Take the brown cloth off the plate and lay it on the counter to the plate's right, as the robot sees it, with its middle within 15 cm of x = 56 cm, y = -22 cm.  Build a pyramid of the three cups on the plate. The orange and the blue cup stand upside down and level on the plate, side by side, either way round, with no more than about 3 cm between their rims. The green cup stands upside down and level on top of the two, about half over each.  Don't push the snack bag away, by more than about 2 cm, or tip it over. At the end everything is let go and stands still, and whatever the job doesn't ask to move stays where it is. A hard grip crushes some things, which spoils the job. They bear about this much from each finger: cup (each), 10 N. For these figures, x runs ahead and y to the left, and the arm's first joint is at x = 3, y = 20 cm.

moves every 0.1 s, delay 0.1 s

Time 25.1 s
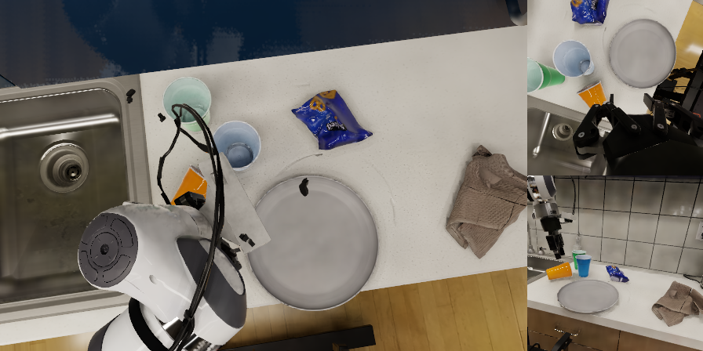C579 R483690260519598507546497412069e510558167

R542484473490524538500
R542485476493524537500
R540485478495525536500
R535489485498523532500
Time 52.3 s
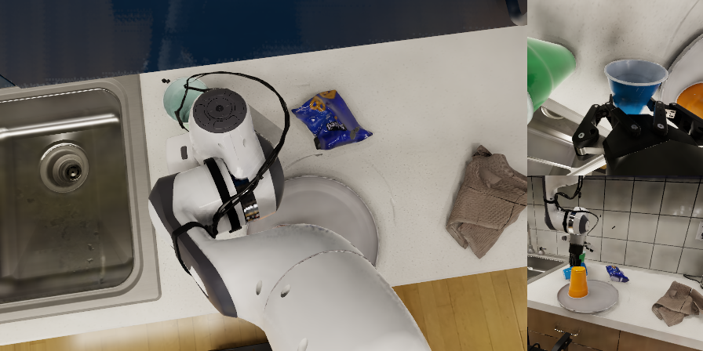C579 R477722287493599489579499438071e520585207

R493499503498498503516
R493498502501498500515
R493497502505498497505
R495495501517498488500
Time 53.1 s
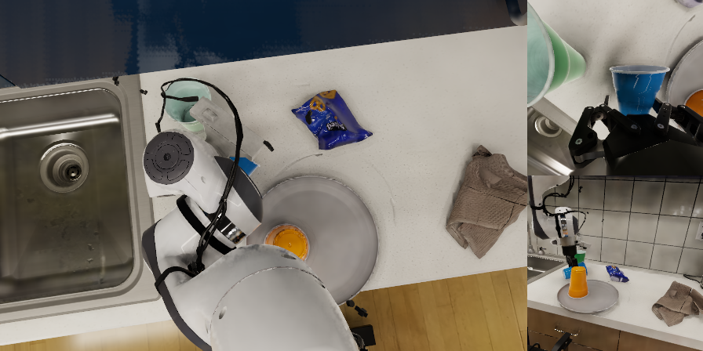C579 R476723290512598514581498441087e508582204

R501482493525501485500
R504485494528501483500
R502488495525501486500
R501489495532501480500
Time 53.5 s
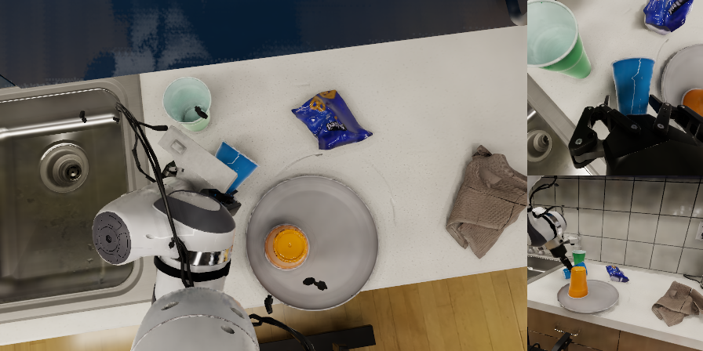C579 R476719289531586540581498441087e493579196

R500489496535501477500
R498491498538501474500
R495496498531500480500
R496500500523500485500
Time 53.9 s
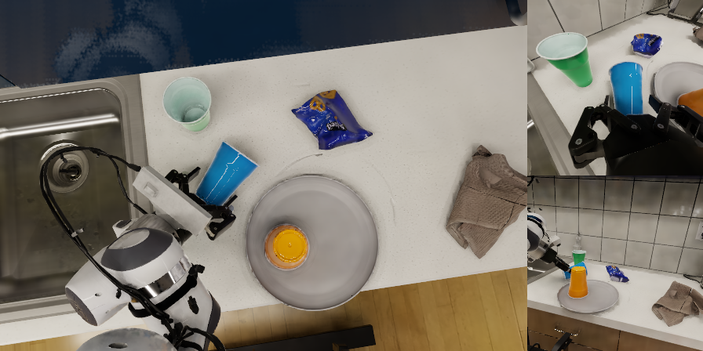C579 R476716287550559564580498440087e479581189

R500501505514499492500
R503500509508499497500
R503499509504500499500
R502499507
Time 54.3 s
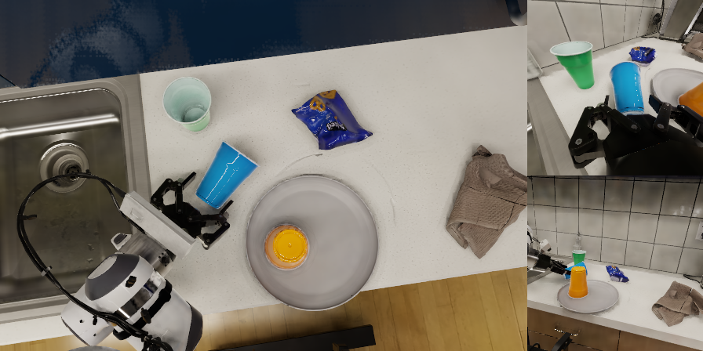C579 R475716287554544572580499440087e470586186

R500500504
R500501502
R500502501
R500502501
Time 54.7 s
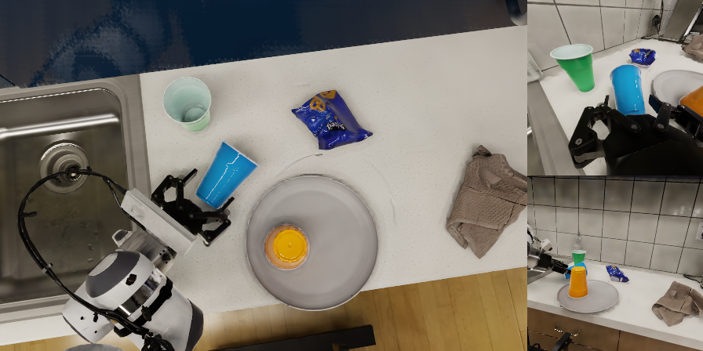C579 R476715288555543572580500440087e470587187

hold
hold
hold
hold
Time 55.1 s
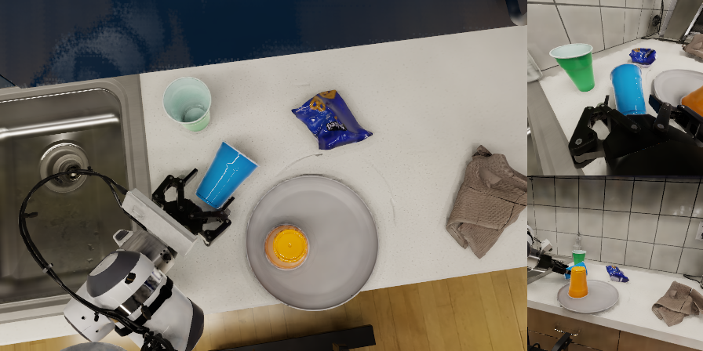C579 R476716288555542572580500440087e470587187

hold
R501500500500499500482
R503501499500499500482
R504502500500499500484
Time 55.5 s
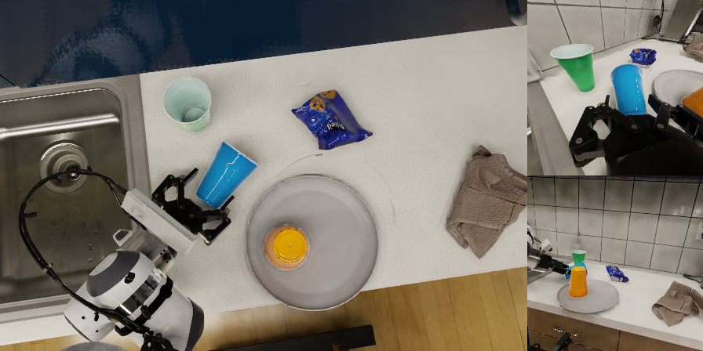C579 R476716288554542573580500440080e470587187

R505503499500499501494
R507503502
R508503504
R509503506
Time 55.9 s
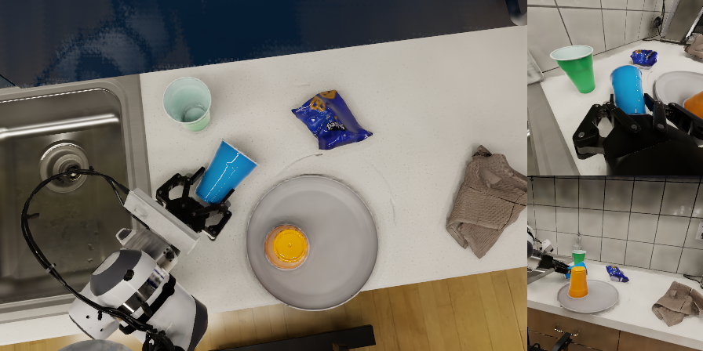C579 R477716290554541574581501441069e470588187

R509503507
R508505507497500502500
R507507508497500502500
R506510508497500502500
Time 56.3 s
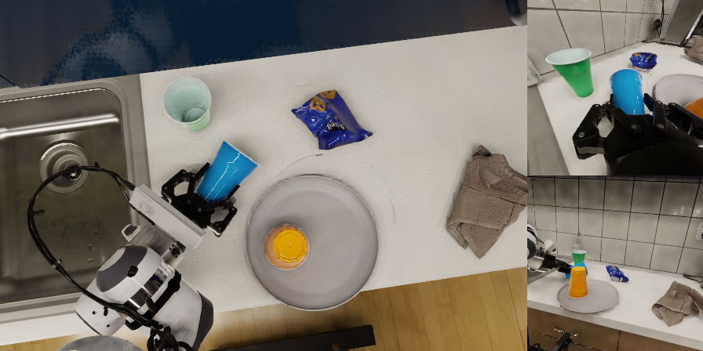C579 R479715291554540574581500441069e470588188

R506512509497500502500
R506515509497500502500
R506518509497500502500
R507520509497500502500
